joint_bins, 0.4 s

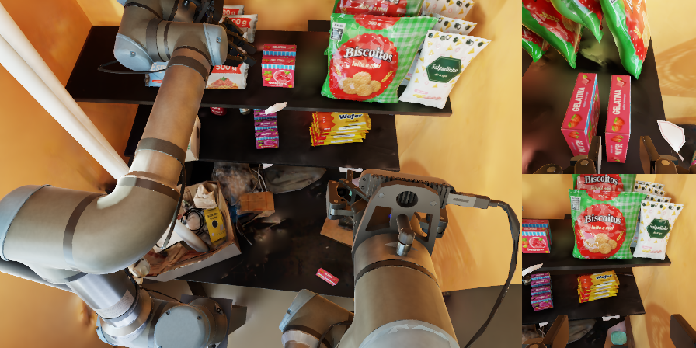R joints 68 -147 109 -105 -81 -14, 273 -145 1024, 80 -17 -58, -13 -99 11, 88. L joints 87 -69 70 -102 -139 76, 668 110 869, 7 -77 -63, -100 -8 0, 37. Camera 82 0 1462, 39 8 -92, 9 -99 -5

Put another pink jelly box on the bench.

128 128 128 128 128 128 255 121 128 139 110 129 118 106
